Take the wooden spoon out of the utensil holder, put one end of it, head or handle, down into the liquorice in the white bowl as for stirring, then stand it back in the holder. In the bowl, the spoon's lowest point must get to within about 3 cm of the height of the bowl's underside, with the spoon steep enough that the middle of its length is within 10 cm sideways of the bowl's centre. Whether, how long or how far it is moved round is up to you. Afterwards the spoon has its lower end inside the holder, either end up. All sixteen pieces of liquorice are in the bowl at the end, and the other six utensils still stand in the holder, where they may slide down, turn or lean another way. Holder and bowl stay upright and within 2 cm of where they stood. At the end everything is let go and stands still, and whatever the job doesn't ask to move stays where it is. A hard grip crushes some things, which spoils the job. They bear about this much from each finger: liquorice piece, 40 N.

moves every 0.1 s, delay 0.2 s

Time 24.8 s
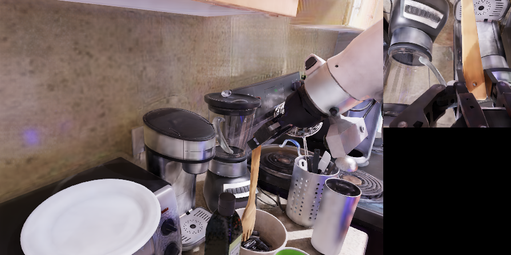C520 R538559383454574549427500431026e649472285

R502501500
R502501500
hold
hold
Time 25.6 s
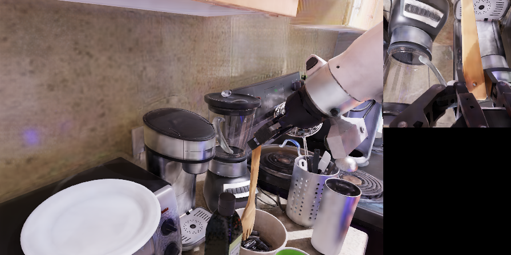C520 R538559383453574549428500431026e650472284

R501492499
R501478498
R501466496
R501450495
R501438495
R505430496498502500490
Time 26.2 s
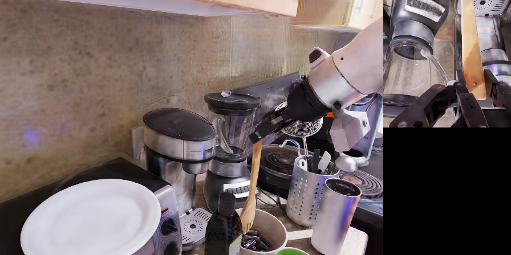C520 R538552383453572550428501431026e653473282

R508427497498504500490
R515429500498505500490
R519431502497505499490
R527437506497505499490
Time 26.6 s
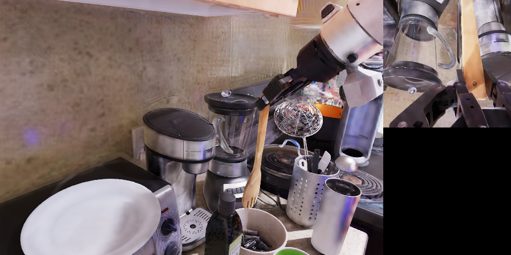C520 R541531384454571553425501433026e661476278

R533441509496506499490
R541449512496506500490
R547455515496506500490
R548466515496506499490
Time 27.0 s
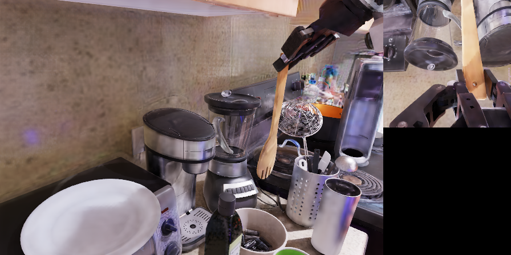C520 R551512388457571556421502438026e667479273

R547475514496505499490
R542482512497505499490
R541488513497505499490
R542492513497505499490
